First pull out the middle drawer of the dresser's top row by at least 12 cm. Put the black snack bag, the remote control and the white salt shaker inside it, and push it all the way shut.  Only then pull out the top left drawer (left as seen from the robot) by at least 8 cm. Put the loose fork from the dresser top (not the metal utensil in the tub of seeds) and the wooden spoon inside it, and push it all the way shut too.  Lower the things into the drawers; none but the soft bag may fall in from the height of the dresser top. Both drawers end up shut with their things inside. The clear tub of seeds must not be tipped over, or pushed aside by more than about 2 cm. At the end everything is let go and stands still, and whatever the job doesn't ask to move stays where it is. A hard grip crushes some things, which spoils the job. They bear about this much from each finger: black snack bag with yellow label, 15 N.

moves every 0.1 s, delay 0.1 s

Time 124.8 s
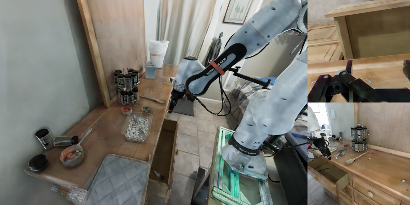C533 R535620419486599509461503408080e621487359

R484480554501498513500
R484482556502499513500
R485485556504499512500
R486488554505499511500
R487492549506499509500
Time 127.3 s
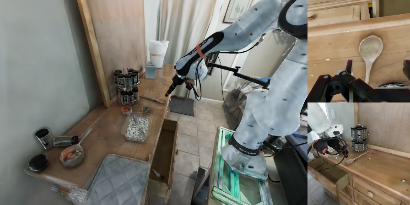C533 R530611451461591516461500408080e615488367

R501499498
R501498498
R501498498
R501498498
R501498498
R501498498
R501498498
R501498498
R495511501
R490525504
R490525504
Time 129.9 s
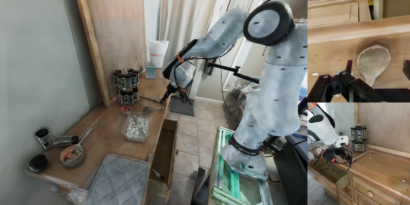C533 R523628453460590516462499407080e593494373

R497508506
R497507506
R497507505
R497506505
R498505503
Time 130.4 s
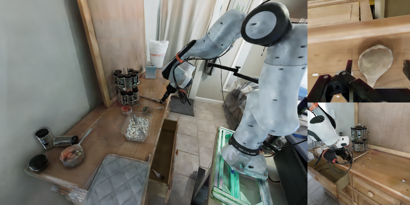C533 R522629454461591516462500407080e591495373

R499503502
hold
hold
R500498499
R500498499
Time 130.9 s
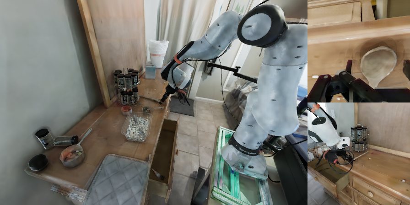C533 R522631455461591516462501407080e590496374

R501498499
R501498499
R501498499
R501498499
R500498499
R501498499
R501498499500500500460
R500498499500500500460
R501498498499500500461
R501499498499500500471
R501500498499500500480
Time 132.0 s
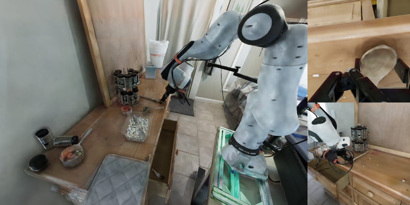C533 R521630455461591517462501407056e590496374

R501500498499500500483
R501501498499500500483
R501501498499500500483
R501501498
R501501498
R501500498
hold
R505484501498503501490
R510468503497506501490
R515460504495513503490
R518458501493519505490
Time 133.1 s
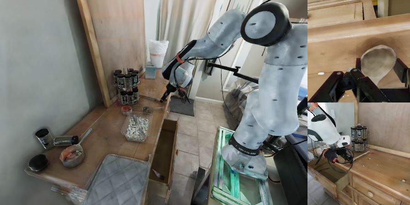C533 R524625457463591517457499410056e595494373

R519467495491523506490
R518477490490524506490
R516485485489524506490
R515489482489525505490
R512490474489522503490
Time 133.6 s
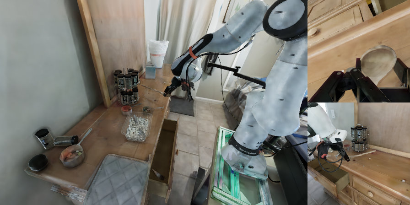C533 R532616455462591518433486427056e609489369

R510488467490519502490
R506486459491514500490
R505485454492510499490
R504484452493508497490
R504485452494507495490
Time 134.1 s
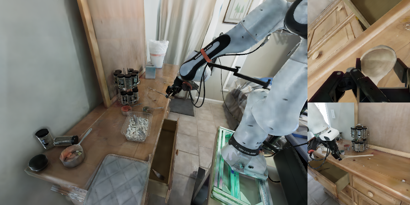C533 R534613441467594513421481442055e621487364

R505486452496508494490
R507487453497510492490
R509488454498512491490
R510489454499514490490
R510490455501514490490
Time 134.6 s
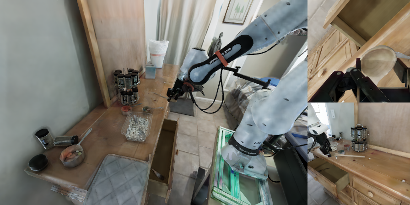C533 R537609423479597512413488453055e630487354

R510491455502515490490
R510493455503514489490
R510494455504513489490
R509495455504512489490
R508496455504511490490
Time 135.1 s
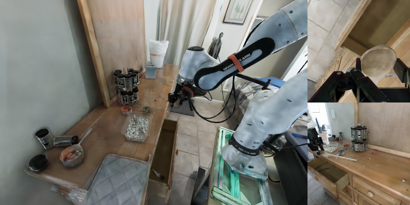C533 R541607405497598518405503468055e636488344

R506497454504510490490e503504480
R505497453504509489490e500503485
R504499450503508489490
R502499449501507489490
R498500446499506490490
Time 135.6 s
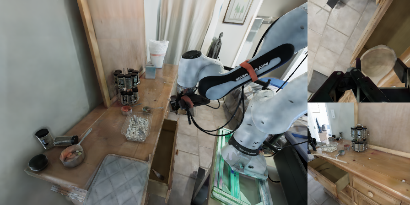C533 R547608390514596525404519479055e638490337

R495502444497506491490
R492508444496505491490
R490513443496504492490
R487521445495503493490
R485527446495503494490
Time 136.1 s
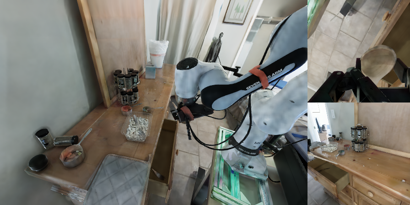C533 R548610375524593527405528485055e635489337

R484533448494502496490
R482537449494502497490
R481540450493500498490
R482542451493500498490
R481544453491495498490
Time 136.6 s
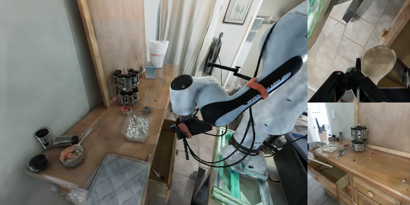C533 R547622362528593526406532486055e624488341

R480545455490491497490
R476543461489487498490
R474542464489485498490
R470540469488482500490
R468538471488480501490
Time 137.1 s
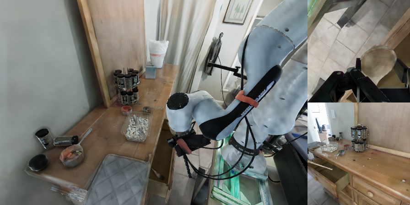C533 R543635354525594524410532469055e610488347

R466537474488478503490
R465536477489477504490
R464536482491477506490
R464537485492477508490
R464537486493478510490
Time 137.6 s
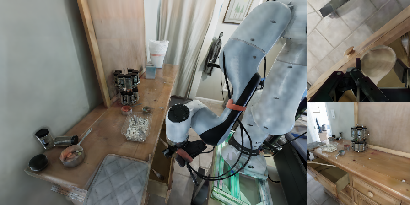C533 R534646351511596524422524442055e597491355

R466537485494480512490
R469535484496483512490
R471534484497485512490
R472532485498487512490
R472532487499489512490
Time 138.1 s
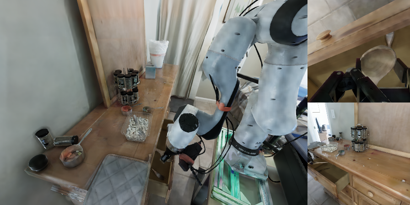C533 R525655351489596525436512424055e585496360

R472535488500491511490
R472538489500492511490
R473542489499495510490
R474545492500497508490
R480537491499499505490
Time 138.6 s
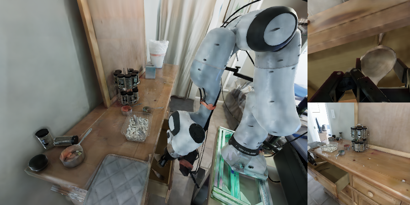C533 R518664352471592526443505418055e575503362

R483537491
R486535490
R488534491
R491528491
R494527491
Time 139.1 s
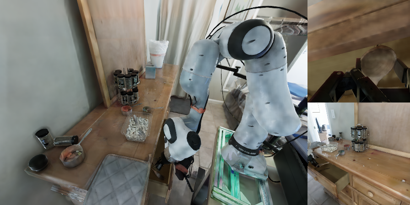C533 R514673352468591526443503418055e566510364

R495525491498501498490
R496524491498501497490e482521508
R497523492498501497490e483521509
R498523492498500497490
R498523491498500496490
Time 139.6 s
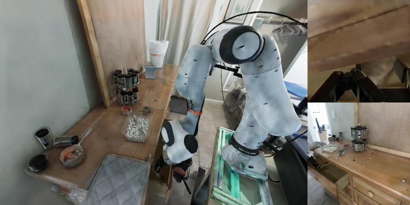C533 R514677352469592526442503418055e563513365

R498522491498499496490
R498519490499499497490
R498516491499499497490
R498514491
R498512491
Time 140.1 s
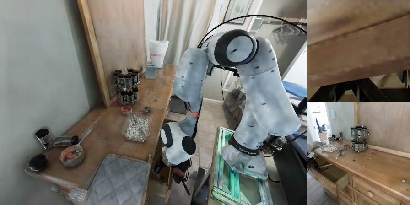C533 R513680352470592525442504419055e561516366

R499512491
R499511491
R500511493
R500508495
R500505498
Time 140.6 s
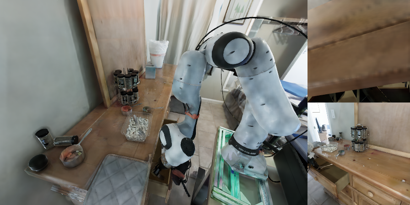C533 R513682350471593524443504418055e559518367

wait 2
R500497501
R500497501
R501497501
R500497501
R500497501
R500497501
R501497501
R501497500
R501497500500500501517
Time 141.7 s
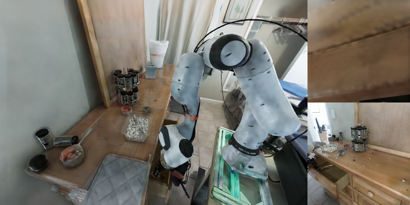C533 R513683350472593524443504418055e559519367

R501498500500500500517
R501498501500500500517
R502499501500500500509
R503499501
R503500500
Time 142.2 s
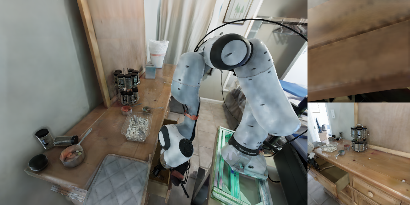C533 R513682350472593524443504418073e559519367

R502500500
hold
hold
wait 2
R507478498500499497500
R514456495500499494500
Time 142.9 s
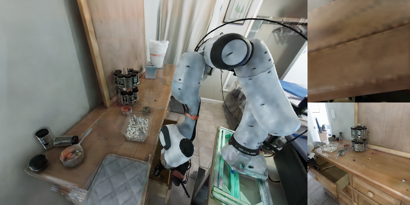C533 R513682350473593524443505418073e562516366

R522437491501496493500
R526424489502493494500
R534426487503490496500
R541432485504489498500
R546449485504491498500
